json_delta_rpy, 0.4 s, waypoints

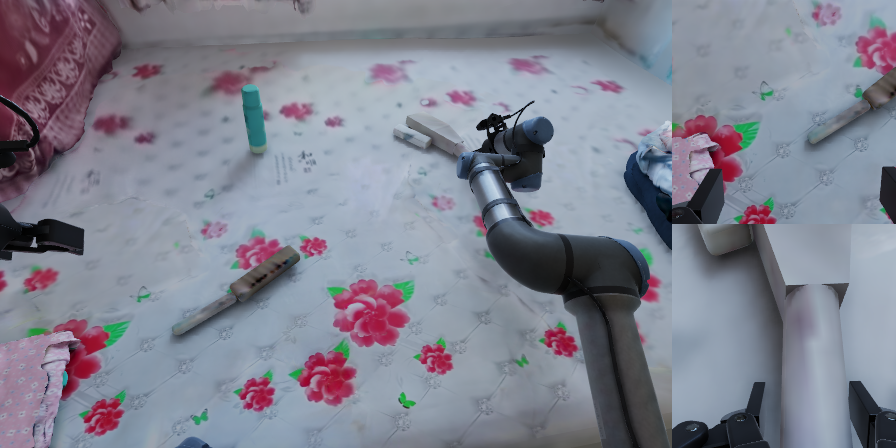R 994 -554 28, 60 23 -76, 35 -94 0, 50. L 368 368 413, 47 1 -88, 1 -100 0, 87. Camera -6 9 841, 67 -8 -74, -10 -99 2

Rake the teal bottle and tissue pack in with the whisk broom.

{"right": {"position": {"x": -4.3, "y": 28.0, "z": 3.0}, "rotation": {"roll": 0.1, "pitch": -0.1, "yaw": 7.3}, "grip": 0.10}}
